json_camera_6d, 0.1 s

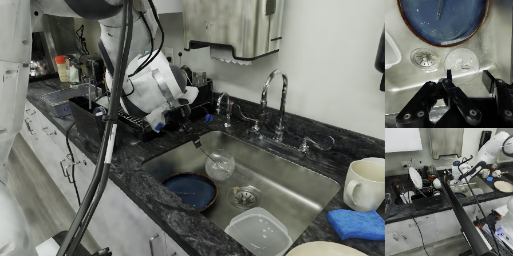R 9 46 915, 40 76 51, -35 -39 85, 55. Camera 498, -4 -89 -45
{"arm": {"position": [0.009, 0.046, 0.915], "rotation": [-0.847, 0.521, -0.107, -0.350, -0.393, 0.850], "gripper": 0.055}}

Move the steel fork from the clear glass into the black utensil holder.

{"arm": {"position": [0.014, 0.045, 0.923], "rotation": [-0.841, 0.532, -0.096, -0.350, -0.402, 0.846], "gripper": 0.054}}
